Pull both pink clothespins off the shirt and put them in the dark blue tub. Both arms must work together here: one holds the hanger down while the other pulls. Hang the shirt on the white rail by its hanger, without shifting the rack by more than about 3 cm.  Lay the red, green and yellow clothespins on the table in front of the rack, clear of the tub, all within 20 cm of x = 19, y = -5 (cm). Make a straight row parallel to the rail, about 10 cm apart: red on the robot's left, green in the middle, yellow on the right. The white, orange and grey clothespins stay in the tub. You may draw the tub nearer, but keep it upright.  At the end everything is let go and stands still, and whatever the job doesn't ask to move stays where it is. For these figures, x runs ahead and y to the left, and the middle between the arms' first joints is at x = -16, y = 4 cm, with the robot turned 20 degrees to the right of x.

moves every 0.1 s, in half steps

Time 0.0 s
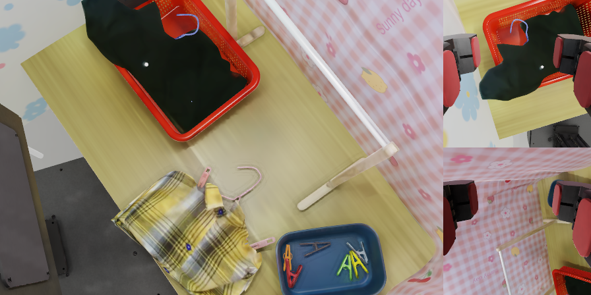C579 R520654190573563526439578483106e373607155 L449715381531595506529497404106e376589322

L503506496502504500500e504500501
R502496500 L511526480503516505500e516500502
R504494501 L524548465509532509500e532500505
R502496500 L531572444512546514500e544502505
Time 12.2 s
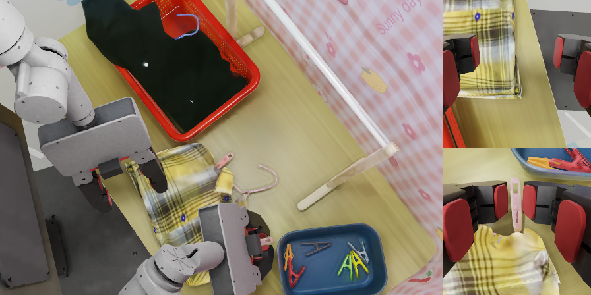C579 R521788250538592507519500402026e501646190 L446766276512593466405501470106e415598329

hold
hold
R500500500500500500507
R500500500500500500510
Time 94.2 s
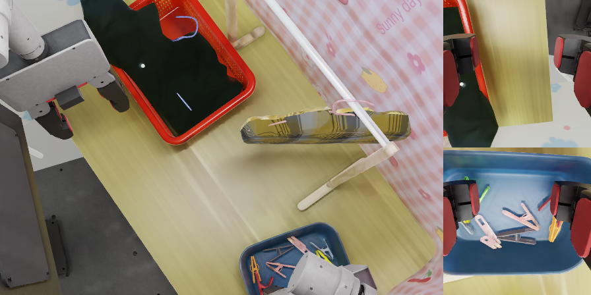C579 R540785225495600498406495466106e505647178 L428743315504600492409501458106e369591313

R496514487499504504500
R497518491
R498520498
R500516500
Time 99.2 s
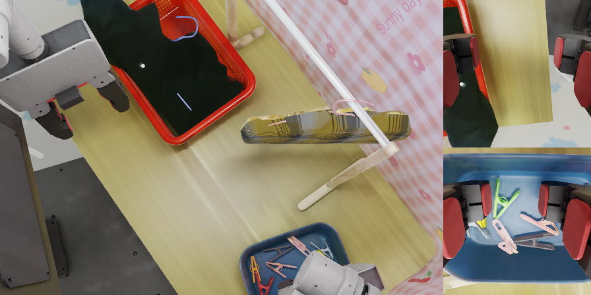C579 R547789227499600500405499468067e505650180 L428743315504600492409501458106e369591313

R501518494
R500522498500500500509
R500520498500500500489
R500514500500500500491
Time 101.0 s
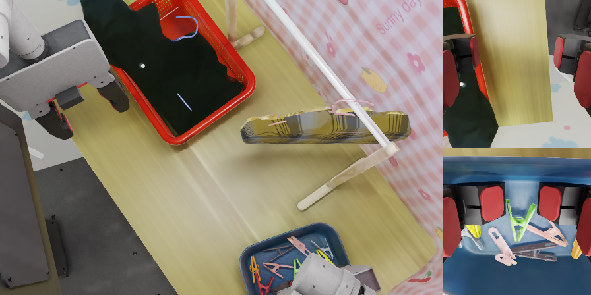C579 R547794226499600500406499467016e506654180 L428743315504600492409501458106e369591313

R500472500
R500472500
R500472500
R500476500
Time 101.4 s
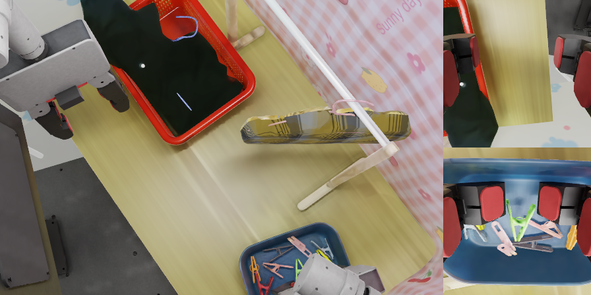C579 R547788226499600500406499467016e505649179 L428743315504600492409501458106e369591313

R500478500
R500474500
R500472500
R500470500
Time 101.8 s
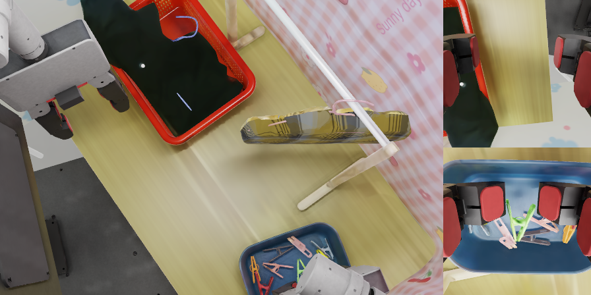C579 R547782226499600500406499467016e505646178 L428743315504600492409501458106e369591313

R500470500
R500470500
R500472500
R500478500
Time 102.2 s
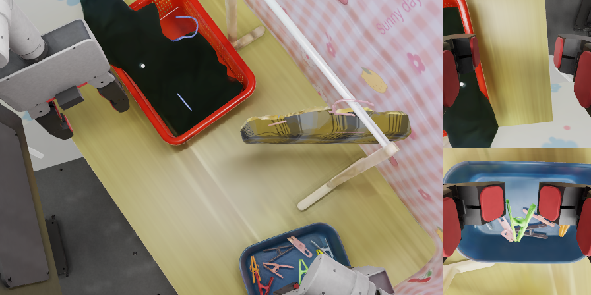C579 R547777226499600500406499467016e504643178 L428743315504600492409501458106e369591313

R500478500
R500474500
R500470500
R500476500
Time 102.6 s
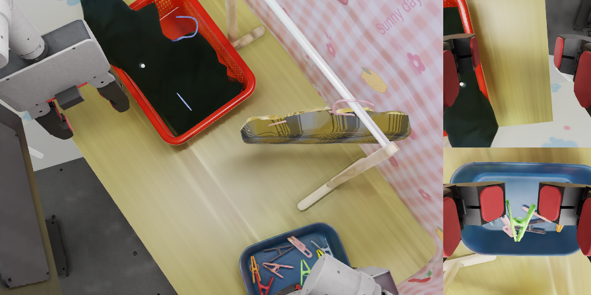C579 R547771226499600500406499467015e504640177 L428743315504600492409501458106e369591313

R500490500
hold
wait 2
R494500509e500496502
R478504537503496496494e496492510
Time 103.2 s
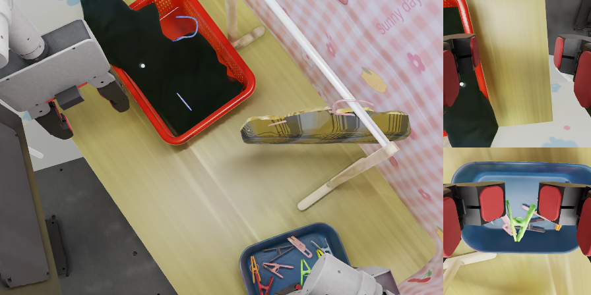C579 R546771227500600500406500467015e503639178 L428743315504600492409501458106e369591313

R455510570505492495494e492486515
R428512600507488495494e487484528
R397516615509484495494e482482536
R364520618512482498494e480478537
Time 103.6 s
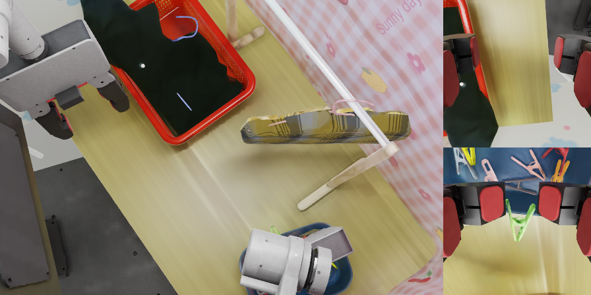C579 R532773245503600504408504460015e501636182 L428743315504600492409501458106e369591313

R336524606512482502495e478476539
R316524587511482506495e475478543
R305524558509482509495e474478538
R313522529506484511495e474482534
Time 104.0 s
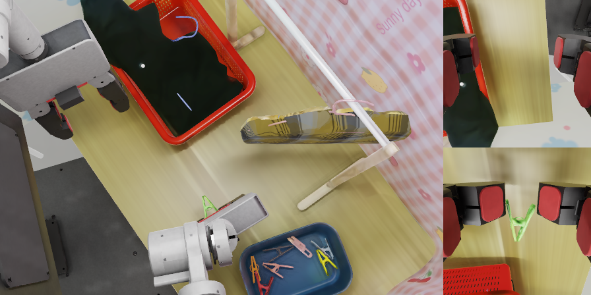C579 R489779264496599513415504448015e496631191 L428743315504600492409501458106e369591313

R335518506504486511495e477484529
R373512494502490510495e482488522
R424508492501494506495e490494515
R470504495e495498505
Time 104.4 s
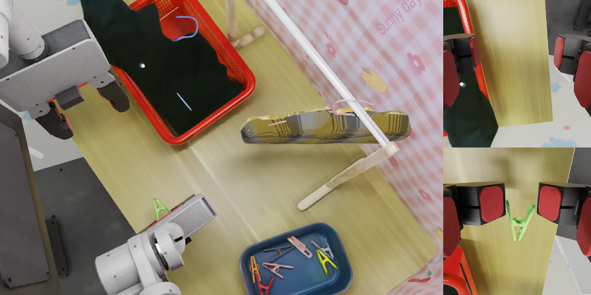C579 R466781263489598514418499442015e493629195 L428743315504600492409501458106e369591313

R494500501
hold
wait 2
R502512500
R502524500
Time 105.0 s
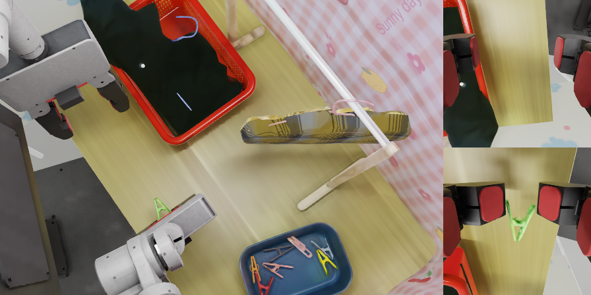C579 R467782263490598514418500443014e493630196 L428743315504600492409501458106e369591313

R500530500
R498528500e521544497
R498528500e526550492
R502524500
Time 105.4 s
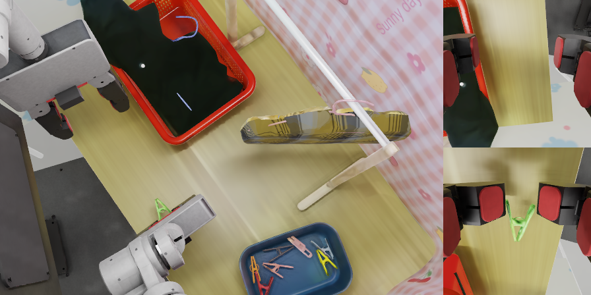C579 R466788263490598514418500442014e496636196 L428743315504600492409501458106e369591313

R500524500
R500526500
R498520500e515540492
R500512500e518540487
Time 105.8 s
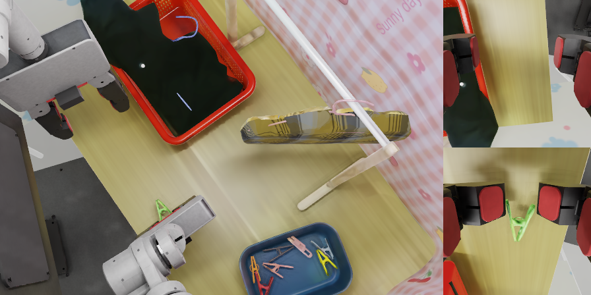C579 R466793263490598514418500442014e497642196 L428743315504600492409501458106e369591313

R502508500
R500504500500500500540
R500500500500500500540
R500496500500500500540e510522487
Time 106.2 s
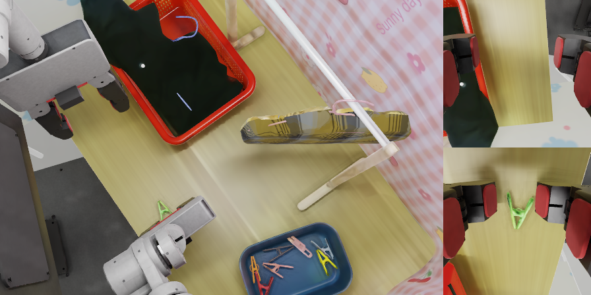C579 R467793263490598514418500442054e499645195 L428743315504600492409501458106e369591313

R500496500500500500540e512526486
R502494500500500500540
R500490498500500500525
R500480500500500500510
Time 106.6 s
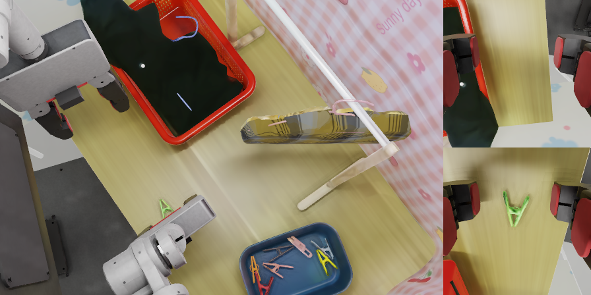C579 R466792263490598514418500442104e500647193 L428743315504600492409501458106e369591313

R500474500e506500489
R500478500e506508487
R504480499
R504476499
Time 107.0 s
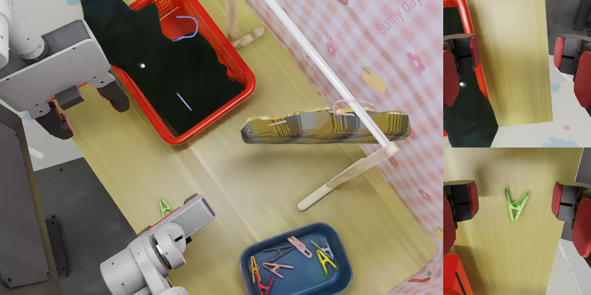C579 R467787263490598514418500443106e501646190 L428743315504600492409501458106e369591313

R502472498
R504470499
R504470499
R502476498e504498490
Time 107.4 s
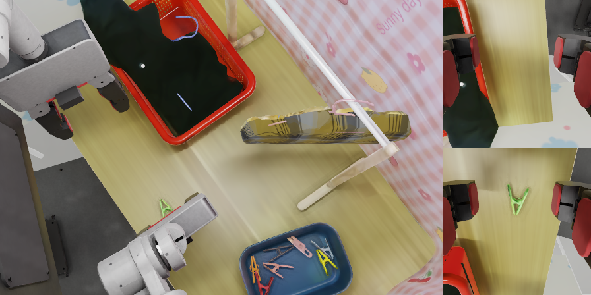C579 R468781263490598514418500443106e501643189 L428743315504600492409501458106e369591313

R507480495e506502487
R511476496
R511474494
R511474494
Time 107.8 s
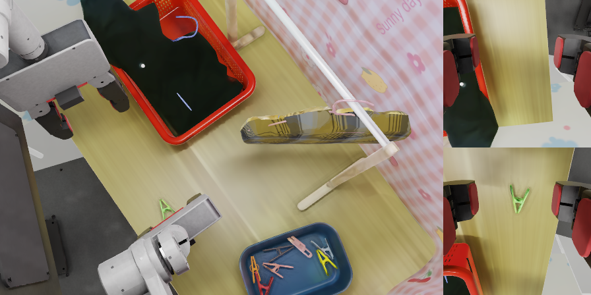C579 R469776262490598514418500443106e501641186 L428743315504600492409501458106e369591313

R513476494
R513474494
R509478495
R513484494
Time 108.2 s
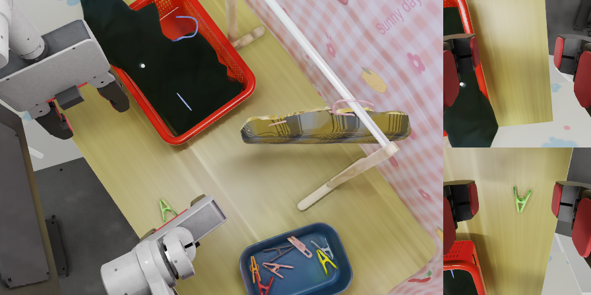C579 R472771261490598514418500442106e502639183 L428743315504600492409501458106e369591313

R520486491
R522484489
R522484489
R522484489
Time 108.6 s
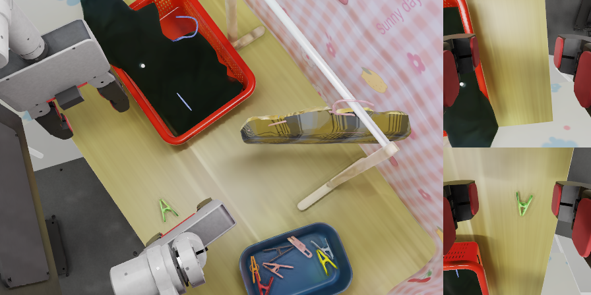C579 R476768258489598514418500442106e502637179 L428743315504600492409501458106e369591313

R522484489
R518486491
R511492496
hold
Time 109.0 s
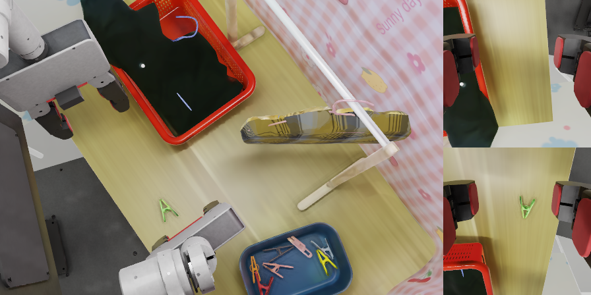C579 R479766257490598514418500442106e503636177 L428743315504600492409501458106e369591313

hold
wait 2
R507504497498502500500e500500502
R528512488496504501500e499500504
R556522478492508501500e499500504
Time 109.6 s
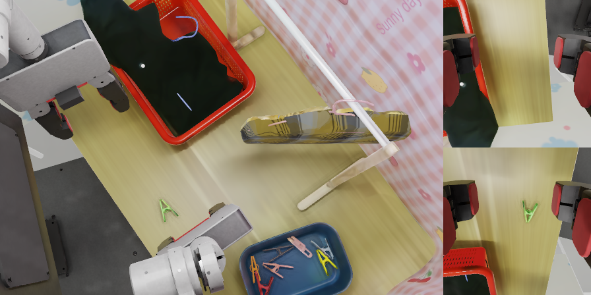C579 R482767256489599513418499443106e503636177 L428743315504600492409501458106e369591313

R586530467490514498500e499500506
R608534458488516498500e499498508
R623530452488518496500e498498510
R638524447491518494500e498498510
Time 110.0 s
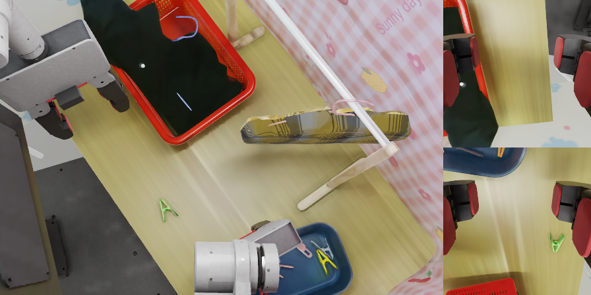C579 R508773246493600505411496455106e502636178 L428743315504600492409501458106e369591313

R646514444493518493500e496496510
R646504448494516489500e496496510
R633494450496512489500e498498510
R618488460498510490500e497498508
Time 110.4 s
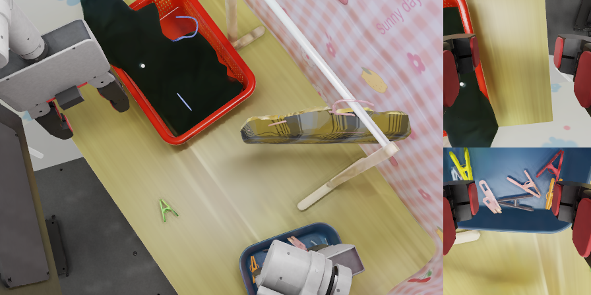C579 R538774235501600502406502465106e502635180 L428743315504600492409501458106e369591313

R592486468500508490500e497498506
R551490482499504494500e500498502
R519494495e500500502
R504498499
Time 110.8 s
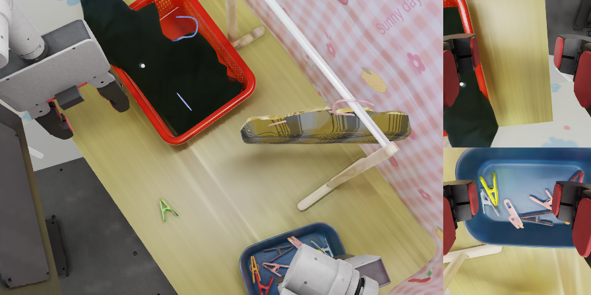C579 R547772232505600501406505467106e501635181 L428743315504600492409501458106e369591313

hold
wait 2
R498512500500500502500
R498524498499500506500
R497530495499500506500
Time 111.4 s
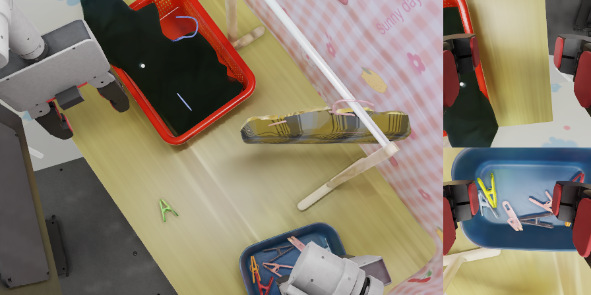C579 R547775232503600501405503467106e502639182 L428743315504600492409501458106e369591313

R495530495497500506500
R497528495497500506500
R497528495499500506500
R497530493499500506500
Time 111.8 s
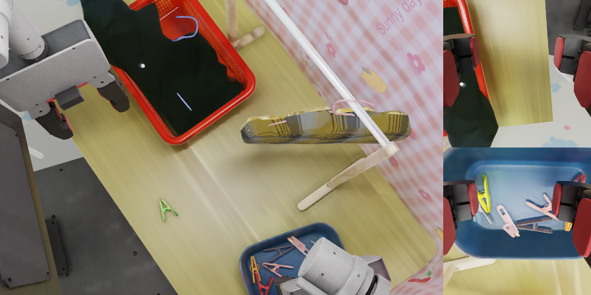C579 R546781231498600500405498467106e503645185 L428743315504600492409501458106e369591313

R497530493497502506500
R495530495497500506500
R495528495497500506500
R496518497
